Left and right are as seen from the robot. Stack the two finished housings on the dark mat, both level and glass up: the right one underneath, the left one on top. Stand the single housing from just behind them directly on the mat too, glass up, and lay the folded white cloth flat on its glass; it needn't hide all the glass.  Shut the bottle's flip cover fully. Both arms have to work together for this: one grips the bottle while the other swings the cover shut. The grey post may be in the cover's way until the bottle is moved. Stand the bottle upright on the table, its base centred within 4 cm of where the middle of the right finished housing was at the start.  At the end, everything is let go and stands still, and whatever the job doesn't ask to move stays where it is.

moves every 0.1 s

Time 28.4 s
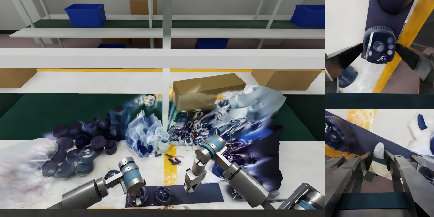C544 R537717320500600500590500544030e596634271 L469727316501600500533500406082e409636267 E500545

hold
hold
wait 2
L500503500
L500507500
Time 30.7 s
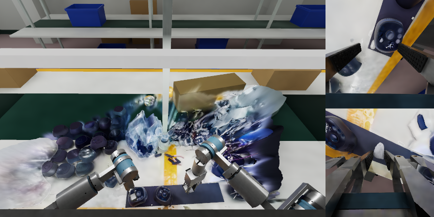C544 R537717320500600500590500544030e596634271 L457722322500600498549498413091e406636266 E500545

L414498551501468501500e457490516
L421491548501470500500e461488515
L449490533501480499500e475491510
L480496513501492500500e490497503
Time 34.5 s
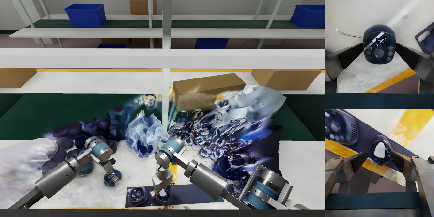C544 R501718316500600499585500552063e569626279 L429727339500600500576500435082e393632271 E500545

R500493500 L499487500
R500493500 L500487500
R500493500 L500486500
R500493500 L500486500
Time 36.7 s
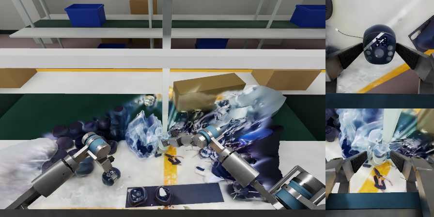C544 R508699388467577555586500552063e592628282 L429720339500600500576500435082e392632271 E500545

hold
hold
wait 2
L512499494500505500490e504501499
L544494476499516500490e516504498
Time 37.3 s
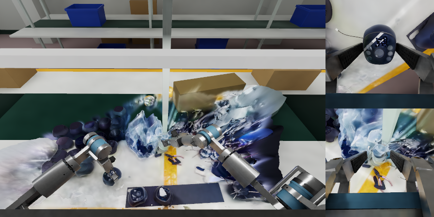C544 R508699388467577555586500552063e592628281 L434719337500600500572500430082e394632271 E500545

L574486459499528500490e529506498
L585479450499533500490e536506497
L575476454501529499490e535504496
L549482469501518499490e522503496
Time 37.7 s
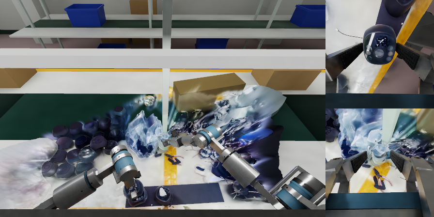C544 R508699388467577555586500552063e592628281 L466711317501600499536499407082e406634270 E500545

L518493487500507500490e509501499
L503499498
hold
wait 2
R499504503 L500506500
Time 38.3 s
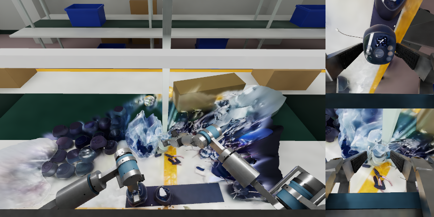C544 R508700388467577555586500551063e592628282 L469711315500600499533499405082e409635269 E500545

R497508506 L500512500
R495509507 L500513500
R494508507 L500513500e506504488
R495509507 L500514500e507505486
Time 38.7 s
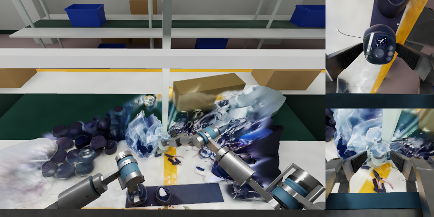C544 R507704390467577555586500551063e589627283 L468715316500600500532500405082e409635267 E500545

R495509507 L501514499
R495509507 L500514500
R495508507 L500513499
R497505505 L499510499
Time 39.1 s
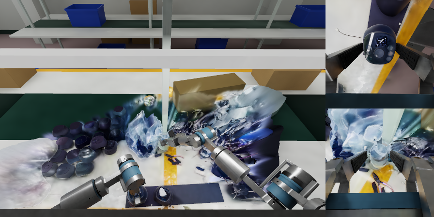C544 R505708393467577555586500551063e585626285 L469721316500600500533500405082e410636265 E500545

R497503503 L500507500
R498504502 L500506500e504502493
R498503502 L500506500e504502493
R499502502500500500472 L501504500500499500514
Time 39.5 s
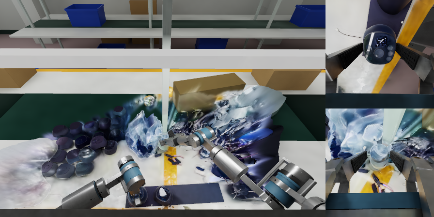C544 R504709394467577555586500551057e583625286 L468724316500600500533500406083e411637264 E500545

R499500501500500500472 L500501500500500500512
R500499500500500500483 L500501500500500499510
R500500500500499500490
R500500500500500500491
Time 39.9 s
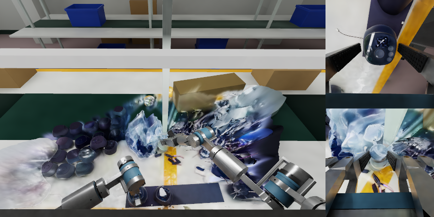C544 R504709394467577555585500552045e583625286 L469724316501600500533500406091e411637263 E500545

R500500500500500500491
hold
R500497500 L499494500
R500495500 L499488500
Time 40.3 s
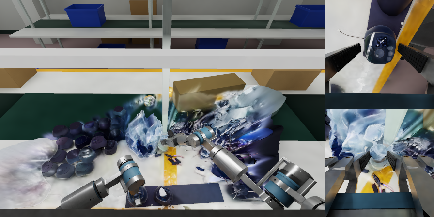C544 R503709394467577554585500552045e583625286 L469723316501600500533500406091e411637263 E500545

R500494500 L500486500
R500494500 L500487500
R502494498 L495490501500497500500
R504493495 L490492502500495500500
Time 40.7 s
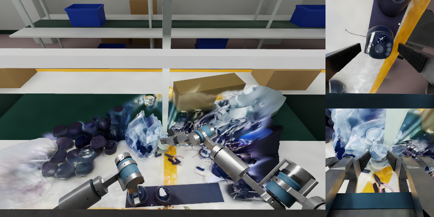C544 R504705394466577555585500552045e585625286 L467718316501600500535500406091e411637263 E500545

R505493494 L488493502500495500500
R506494494 L488493502500494500500
R505495496 L491495501500495500500
R505495496 L491495501500496500500
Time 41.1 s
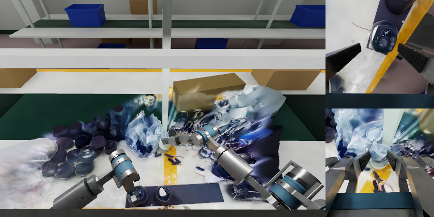C544 R506703391466577555585500552045e588626284 L463715317501600500542499409092e409637262 E500545

R505494495 L489493502500495500500
R506494494 L488493502500494500500
R506493494 L489493502500494500500
R504495496 L491495501500496500500
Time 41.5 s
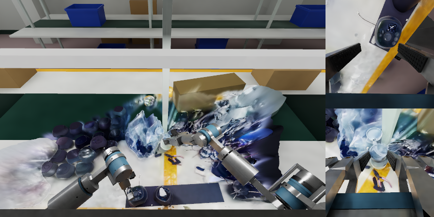C544 R508700389466577554585500552045e592628283 L458712318501600500550499413092e407637261 E500545

R504495496 L491495501500496500500
R505493495 L489494502500495500500
R506493495 L488493502500495500500
R506493494 L488493502500494500500
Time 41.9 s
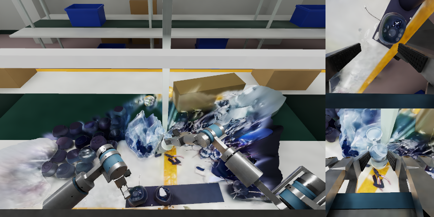C544 R510697387466577554585500552045e594629281 L454709319501600500556500417092e405638261 E500545

R504495496 L491495501500495500500
R504495496 L491495501500496500500
R505494495 L489493502500495500500
R506493495 L488493502500494500500
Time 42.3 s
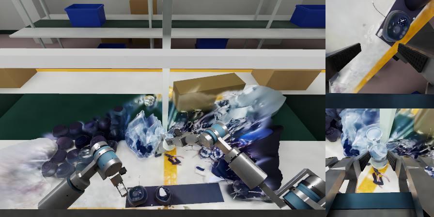C544 R512694385466577554585500552045e597629280 L449706319501600500562500422092e404638260 E500545

R506493494 L489493502500494500500
R504495495 L491494502500496500500
R502498498 L496498501
hold
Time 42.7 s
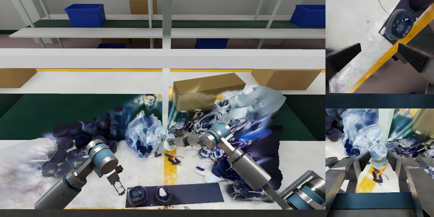C544 R514692383467577554585500552045e598630279 L446705320501600500566500425092e404638260 E500545

hold
hold
R485507491500499500490e492502498
R451523467499495499490e474506491
R415534440498489499490e455508482
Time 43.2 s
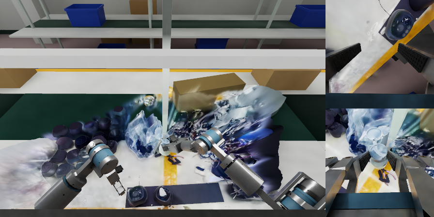C544 R501699374465578552583499556045e592631276 L446705320501600500566500425092e404638260 E500545

R396530424500487500490e447507476
R404519426501488501490e453504476
R437508450501491501490e469501484
R475501481501496501490e488500494
